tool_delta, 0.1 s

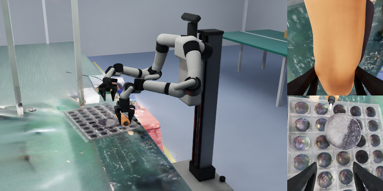R -212 690 1825, 12 77 -62, -88 -21 -43, 52. L -101 722 1554, 2 98 -19, 95 4 31, 48. Camera 826, 0 34 94, 100 0 0

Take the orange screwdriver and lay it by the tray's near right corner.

R504485489504505511511 L533503483502502498457
